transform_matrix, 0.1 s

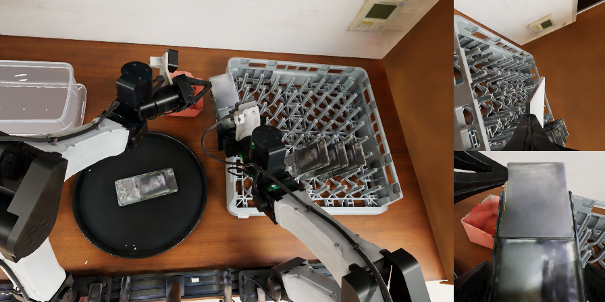R 383 -126 180, 90 26 -35, 31 -95 7, 73. L 454 -58 213, 50 -85 -14, -30 -33 90, 1. Camera 48 -12 760, 39 -15 -91, -3 -99 15
right matrix: 0.318 0.305 0.898 0.383 0.171 -0.950 0.263 -0.126 0.933 0.070 -0.354 0.180; gripper: 0.073
left matrix: 0.812 -0.301 0.500 0.454 0.405 -0.326 -0.854 -0.058 0.420 0.896 -0.143 0.213; gripper: 0.001

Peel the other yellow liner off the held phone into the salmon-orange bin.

right matrix: 0.314 0.281 0.907 0.385 0.153 -0.958 0.243 -0.129 0.937 0.063 -0.343 0.184; gripper: 0.054
left matrix: 0.748 -0.228 0.623 0.447 0.546 -0.323 -0.774 -0.037 0.377 0.919 -0.117 0.216; gripper: 0.000
